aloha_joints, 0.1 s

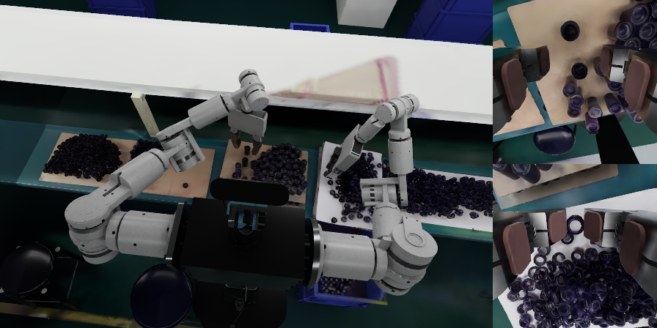R joints 155 -76 68 80 -132 131 -39, 459 -342 139, 2 14 -99, 94 -34 -3, 21. L joints -156 -113 146 -59 -46 110 -49, 531 43 154, 1 0 -100, -32 -95 0, 77. Camera -184 -2 1309, 48 3 -88, 10 -99 2
[-2.715, -1.973, 2.553, -1.026, -0.795, 1.920, -0.862, 0.76, 2.710, -1.320, 1.184, 1.392, -2.300, 2.289, -0.678, 0.21]

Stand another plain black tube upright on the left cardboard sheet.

[-2.598, -1.929, 2.587, -1.385, -0.822, 2.092, -1.100, 0.99, 2.710, -1.320, 1.184, 1.392, -2.300, 2.289, -0.678, 0.21]
